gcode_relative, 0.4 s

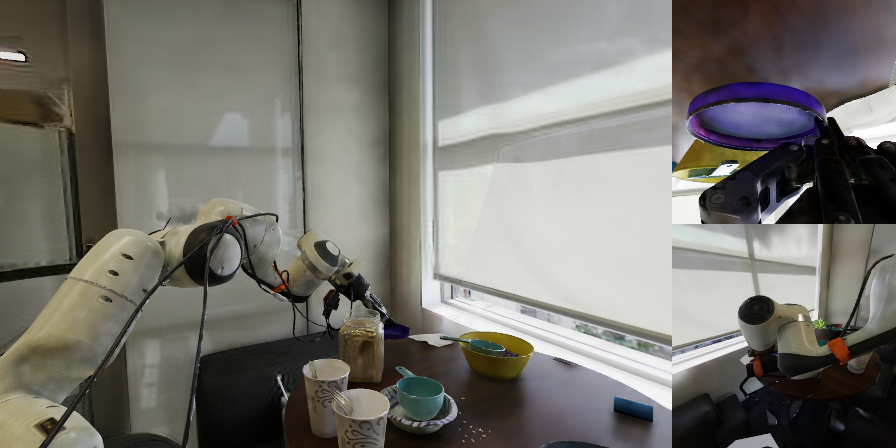R 762 331 78, 60 -34 -72, 49 87 0, 3. Camera 168 -555 424, 43 90 -6, 90 -43 -1

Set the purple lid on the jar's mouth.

G91 G1 X-4.8 Y-0.7 Z42.1 A0.0 B0.0 C0.0 S0.0
